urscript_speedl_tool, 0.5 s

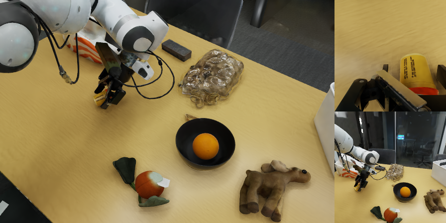R -221 714 677, -61 74 -28, -42 -1 91, 73. Camera 735, 1 75 66, 100 -1 0

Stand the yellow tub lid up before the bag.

speedl(in_tool([0.001, 0.000, -0.001, 0.00, 0.00, 0.00]), a=5)
rq_move(44)
